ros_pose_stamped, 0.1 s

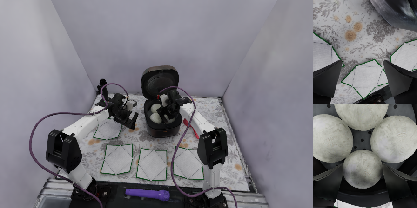R 431 -89 141, 36 36 -86, 71 -71 0, 83. L 360 164 141, 32 -32 -89, -46 -88 15, 92. Camera -72 -45 850, 66 4 -75, 7 -100 1
right_pose: {position: {x: 0.4313, y: -0.0885, z: 0.1407}, orientation: {x: -0.891, y: -0.369, z: -0.244, w: 0.100}}
right_gripper: {position: 0.0828}
left_pose: {position: {x: 0.3596, y: 0.1637, z: 0.1407}, orientation: {x: 0.948, y: -0.215, z: 0.198, w: 0.125}}
left_gripper: {position: 0.0920}

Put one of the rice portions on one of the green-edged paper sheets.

right_pose: {position: {x: 0.4267, y: -0.0907, z: 0.1458}, orientation: {x: -0.891, y: -0.369, z: -0.244, w: 0.100}}
right_gripper: {position: 0.0773}
left_pose: {position: {x: 0.3596, y: 0.1636, z: 0.1408}, orientation: {x: 0.948, y: -0.215, z: 0.198, w: 0.125}}
